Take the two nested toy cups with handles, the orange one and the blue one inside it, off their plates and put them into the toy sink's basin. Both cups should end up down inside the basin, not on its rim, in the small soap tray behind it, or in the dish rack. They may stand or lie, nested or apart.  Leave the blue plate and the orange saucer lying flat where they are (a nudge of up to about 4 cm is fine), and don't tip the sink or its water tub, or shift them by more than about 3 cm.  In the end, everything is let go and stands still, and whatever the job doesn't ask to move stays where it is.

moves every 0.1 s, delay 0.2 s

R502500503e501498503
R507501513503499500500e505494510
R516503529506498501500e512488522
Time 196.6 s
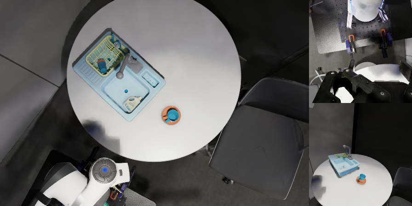C583 R452792207481596479421497561084e394703128

R528505548510497501500e520481538
R540509565513497502500e531475554
R554514577515497502500e541472570
R567521586516497502500e552474583
R579530590517498501500e562479591
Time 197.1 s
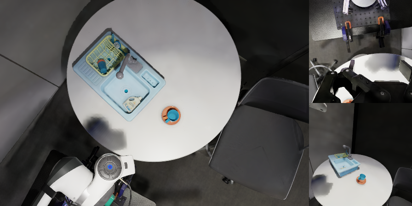C583 R459794220482598490419491558084e399700135

R589539591517498499500e571487596
R597549588516499497500e578498595
R572539563511499498500e560503571
R574544557510500496500e562512567
R579548553512501494500e562520561
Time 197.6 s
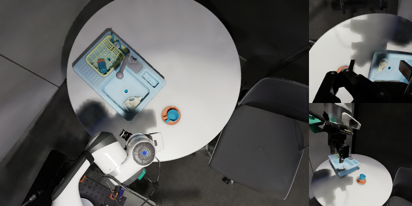C583 R486805249485598512418481554084e417694162

R587554551513502491500e565527560
R589561542511503491500e568534557
R584564532509503491500e566538551
R573559525507503492500e558538542
R558547519506503493500e546534532
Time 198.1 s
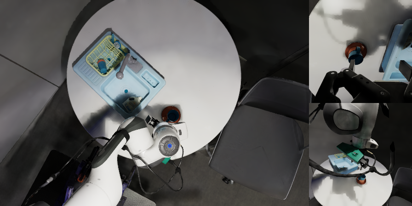C583 R514824265495597525418482554084e438700183

R541531515505502495500e532525520
R525514512504501497500e518515511
R514502510503500498500
R509495508503500499500
R506493507503500499500
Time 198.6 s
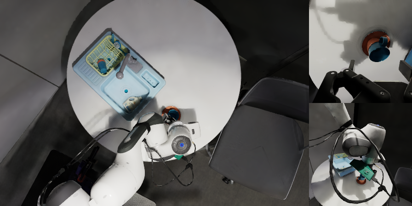C583 R530841268502596529418485556084e452710193

R504494505
R503496504
R503497503
R503498501
R502499501
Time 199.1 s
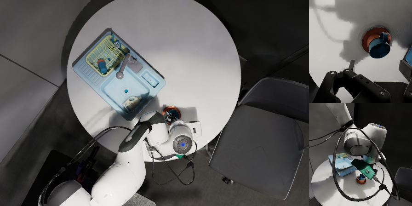C583 R531840270503595531418485556084e453711194

hold
hold
hold
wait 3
R500514500500500500460
R500527500500500500460
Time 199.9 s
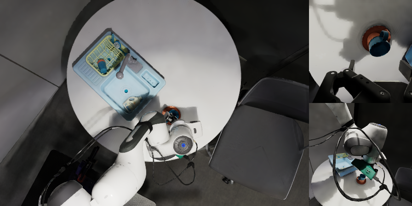C583 R532839270503595532418484555084e454711194

R500537502499500500460
R500541504499500500464
R501538506499500500472
R503531508500499500481
R504523508500499500489
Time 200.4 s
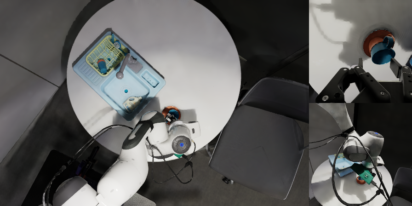C583 R531849270503595531418485556051e457715196

R505517507
R505513506
R504509505
R503508504
R502508504
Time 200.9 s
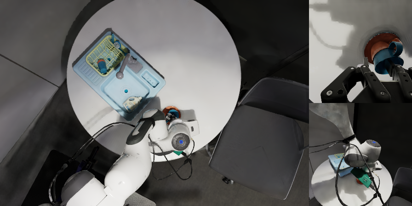C583 R532857272503595530418485555036e461720200

R502509504
R502510504
R502508503
R502506502
R502503502
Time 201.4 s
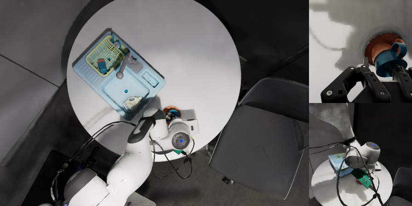C583 R532860273503595531418485555036e462722201

R501501502
R501501501
hold
hold
hold
